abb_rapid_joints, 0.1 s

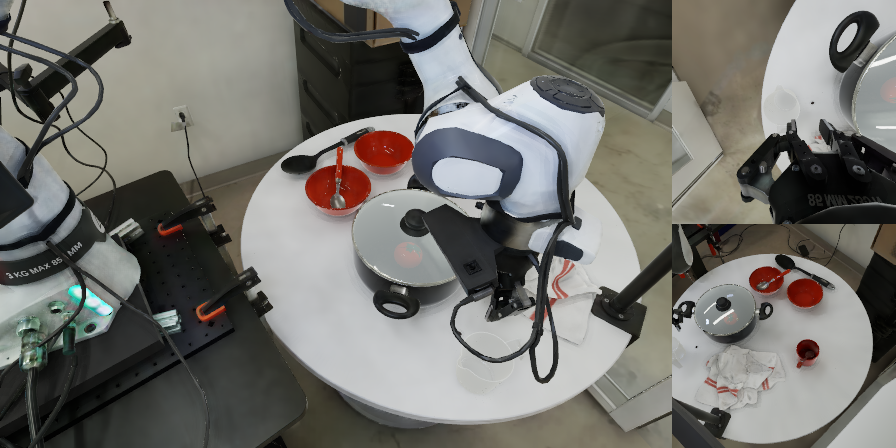R joints -5 44 -28 -113 29 151 -29, 488 -350 161, -4 -8 -100, 37 93 -9, 40. Camera 141 -474 690, 36 56 -75, 82 -56 -3
MoveAbsJ [-5.2,44.5,-27.8,-112.9,28.8,151.1,-29.3], vmax, fine, tool0;
g_MoveTo 39.9;

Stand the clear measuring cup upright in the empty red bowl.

MoveAbsJ [-5.5,44.8,-27.5,-112.8,29.0,151.5,-29.7], vmax, fine, tool0;
g_MoveTo 39.2;
